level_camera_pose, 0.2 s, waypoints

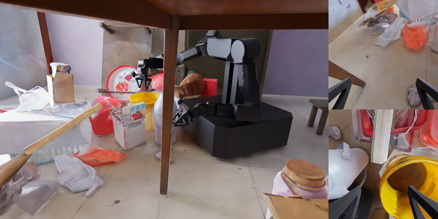R -153 351 1440, -6 99 -14, -71 6 70, 74. L 53 455 1023, -87 40 -29, -18 29 94, 99. Camera 731, 0 34 94, 100 0 0
R462588610494599486429506570074 L513614506413540471482529594099

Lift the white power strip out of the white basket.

R454590605501599488441510580076
